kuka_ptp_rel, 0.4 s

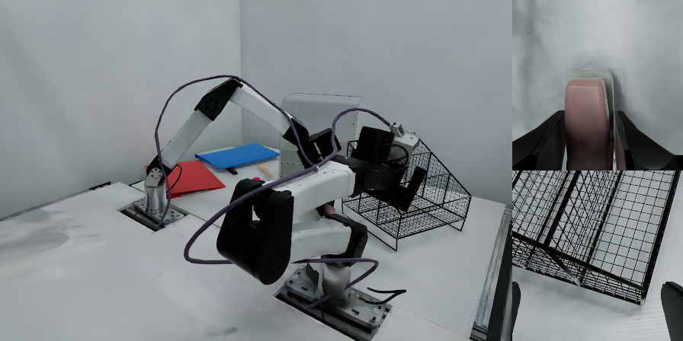R joints -11 17 16 -17 -3 9, 236 -320 167, 94 -7 -32, -13 -98 -16, 90. L joints -48 130 97 -29 25 53, 283 -137 36, -8 -59 -80, -94 32 -14, 27. Camera -548 -538 516, 72 58 -37, 63 -78 0

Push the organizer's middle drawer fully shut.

R: PTP_REL {A1 33.51, A2 14.54, A3 5.11, A4 3.91, A5 14.60, A6 10.93}
R: GRIP(83.9)
L: PTP_REL {A1 6.69, A2 -21.87, A3 -15.74, A4 -5.42, A5 -5.06, A6 -7.41}
L: GRIP(11.1)
